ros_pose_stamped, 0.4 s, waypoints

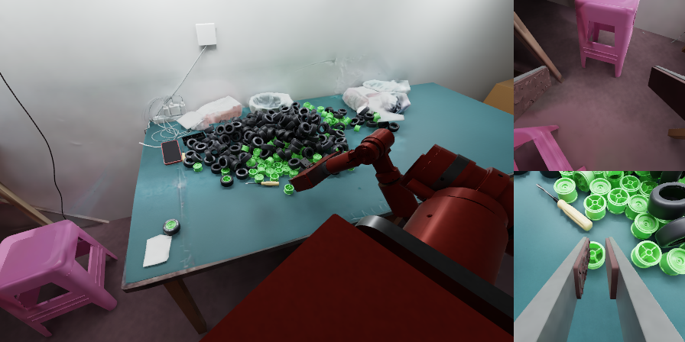R 425 -509 63, 64 -2 -77, -3 -100 1, 14. L 548 410 -123, 76 2 -65, 2 -100 -1, 94. Base. Head -42 42. Camera 96 -39 611, 55 -50 -67, -67 -74 0
right_pose: {position: {x: 0.4250, y: -0.5087, z: 0.0629}, orientation: {x: 0.940, y: -0.011, z: 0.341, w: 0.007}}
right_gripper: {position: 0.0138}
left_pose: {position: {x: 0.5476, y: 0.4097, z: -0.1232}, orientation: {x: -0.909, y: -0.008, z: -0.417, w: 0.006}}
left_gripper: {position: 0.0940}
base: {forward: 0.0000, left: 0.0000, turn_left: 0.000}
head: {pan: -0.732, tilt: 0.733}

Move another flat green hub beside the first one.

right_pose: {position: {x: 0.4711, y: -0.5052, z: 0.0639}, orientation: {x: 0.924, y: -0.176, z: 0.333, w: 0.066}}
right_gripper: {position: 0.0388}
left_pose: {position: {x: 0.5476, y: 0.4098, z: -0.1232}, orientation: {x: -0.909, y: -0.008, z: -0.417, w: 0.006}}
base: {forward: 0.0000, left: 0.0000, turn_left: -0.005}
head: {pan: -0.732, tilt: 0.732}
